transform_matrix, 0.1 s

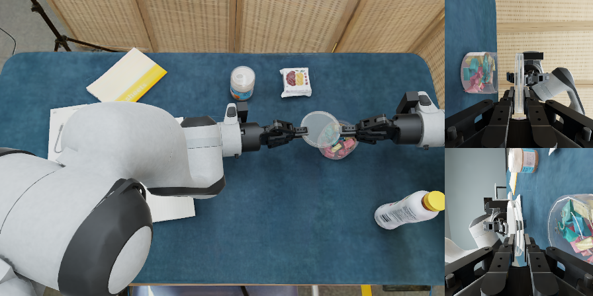R 581 -300 124, 0 97 -24, 0 -24 -97, 11. L 571 -183 118, 17 -99 0, 0 0 100, 11. Camera 234 -14 824, 37 3 -93, 7 -100 -1
right matrix: 1.000 0.001 0.000 0.581 0.000 -0.239 0.971 -0.300 0.002 -0.971 -0.239 0.124; gripper: 0.011
left matrix: 0.986 -0.003 0.166 0.571 0.166 -0.003 -0.986 -0.183 0.004 1.000 -0.003 0.118; gripper: 0.011

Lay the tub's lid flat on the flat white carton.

right matrix: 1.000 0.001 0.002 0.581 -0.002 -0.239 0.971 -0.300 0.001 -0.971 -0.239 0.124; gripper: 0.000
left matrix: 0.986 0.005 0.166 0.572 0.166 -0.001 -0.986 -0.181 -0.005 1.000 -0.002 0.119; gripper: 0.000
